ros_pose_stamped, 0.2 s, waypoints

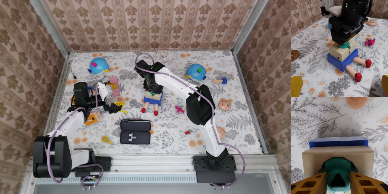R 373 -18 103, 26 -6 -96, -27 -96 -1, 25. L 296 159 183, 42 -86 -27, -90 -44 -1, 93. Camera -154 6 958, 49 2 -87, 0 -100 -3
right_pose: {position: {x: 0.3728, y: -0.0175, z: 0.1027}, orientation: {x: 0.981, y: -0.138, z: 0.133, w: 0.011}}
right_gripper: {position: 0.0251}
left_pose: {position: {x: 0.2957, y: 0.1586, z: 0.1833}, orientation: {x: 0.676, y: -0.425, z: 0.512, w: 0.317}}
left_gripper: {position: 0.0930}

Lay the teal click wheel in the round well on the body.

right_gripper: {position: 0.0381}
left_pose: {position: {x: 0.2988, y: 0.1607, z: 0.1789}, orientation: {x: 0.699, y: -0.405, z: 0.503, w: 0.308}}
